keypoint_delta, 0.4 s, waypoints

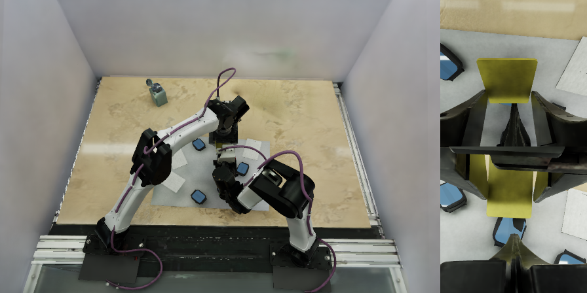R 35 930 488, -5 24 97, 100 -5 6, 0. L 27 901 542, 1 93 36, 100 -1 0, 53. Camera 966, 2 86 50, 100 -2 0

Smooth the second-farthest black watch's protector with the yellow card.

R493492505494490502494492503 L501506500458501499539499498
